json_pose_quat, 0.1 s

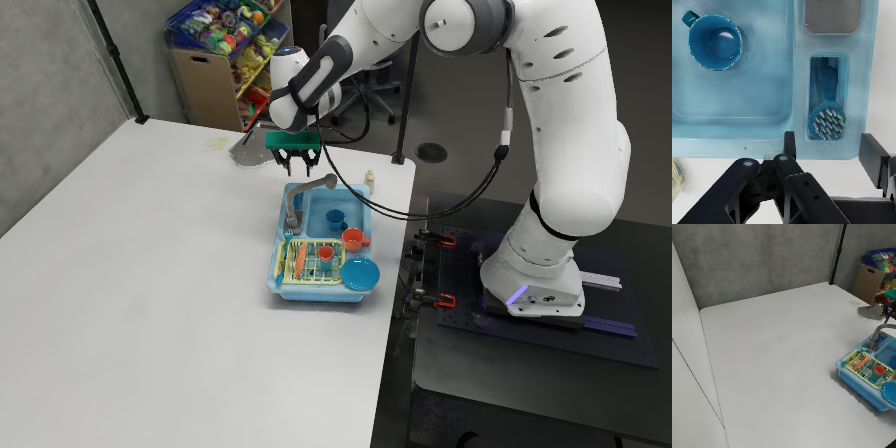R 584 -223 185, -2 6 -100, 98 18 -1, 51. Camera 300 543 908, 14 -63 -76, -98 -22 0
{"arm": {"position": [0.584, -0.223, 0.185], "rotation": [0.027, -0.642, -0.766, -0.014], "gripper": 0.051}}

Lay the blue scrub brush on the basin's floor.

{"arm": {"position": [0.598, -0.225, 0.176], "rotation": [0.012, -0.644, -0.765, -0.007]}}
